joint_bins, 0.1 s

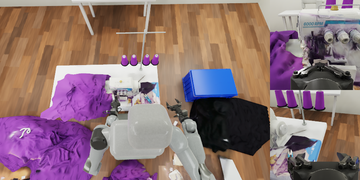R joints 43 -62 -107 138 40 -20 -17, 289 -329 213, 77 22 -60, 27 -96 0, 89. L joints 99 -72 -18 -120 -10 14 -17, 373 178 105, 90 -5 -42, -5 -100 -1, 0. Camera 11 18 1403, 31 -2 -95, -3 -100 1

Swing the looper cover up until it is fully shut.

128 128 128 128 128 128 128 255 125 131 130 129 124 128 125 1
